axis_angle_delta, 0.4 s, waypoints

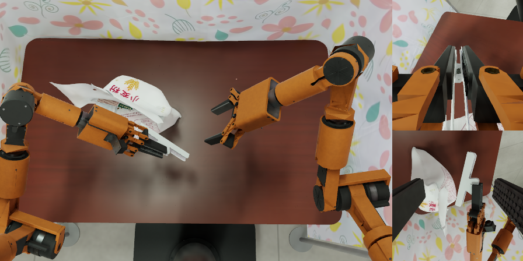R 377 -29 289, -9 58 -81, -96 18 23, 71. L 332 96 219, -22 -80 -57, -51 59 -63, 9. Camera 180 2 1048, 24 1 -97, 2 -100 0

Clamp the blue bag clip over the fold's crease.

right gripper: 7.2
left position: 2.0 1.9 1.4; rotation: 0.61 0.53 0.59 4.8; gripper: 0.0
